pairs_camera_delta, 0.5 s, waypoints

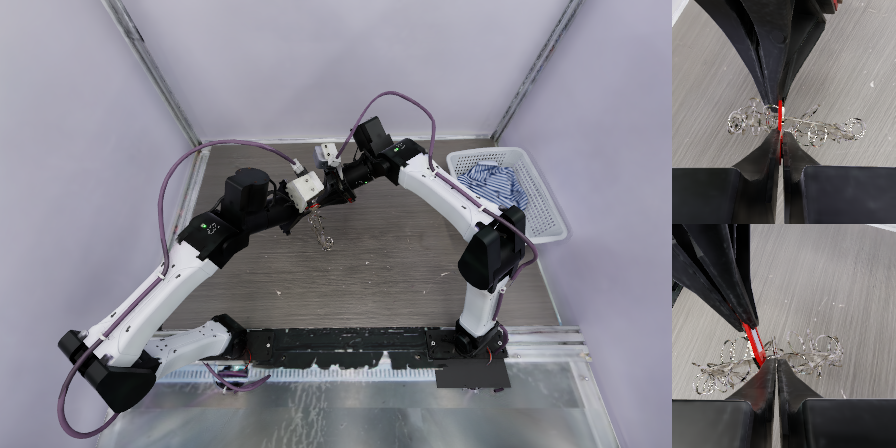R -41 -53 726, -89 41 21, -28 -84 46, 3. L -66 -36 693, 68 -27 68, 53 82 -20, 4. Camera 856, -3 -49 -87

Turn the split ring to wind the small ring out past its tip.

R: position x=+8 y=+23 z=+13 rotation rx=+2.6 ry=+12.0 rz=-9.8 grip=-3 | L: position x=+1 y=+12 z=+6 rotation rx=-3.0 ry=+0.0 rz=+1.8 grip=-4
